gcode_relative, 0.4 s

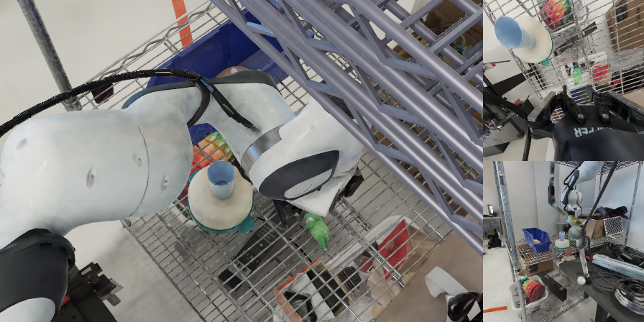R 710 -20 129, -2 -1 -100, 95 -31 -1, 52. Camera 357 -274 1140, 28 35 -89, 79 -61 0

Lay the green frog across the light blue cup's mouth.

G91 G1 X1.5 Y-1.9 Z-6.0 A0.0 B0.0 C-0.4 S52.4
